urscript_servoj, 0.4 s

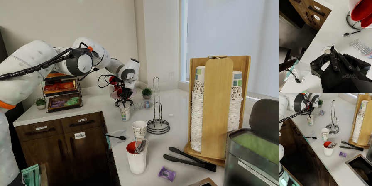R joints 20 51 8 -66 21 120 91, 674 410 146, -11 41 -91, 97 23 -2, 10. Camera 161 -549 503, 55 79 -27, 81 -58 -7
servoj([0.3440, 0.8855, 0.1344, -1.1486, 0.3633, 2.0858, 1.5884])
rq_move(225)

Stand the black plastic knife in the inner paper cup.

servoj([0.3428, 0.8702, 0.1461, -1.1907, 0.4043, 2.1125, 1.5576])
rq_move(254)
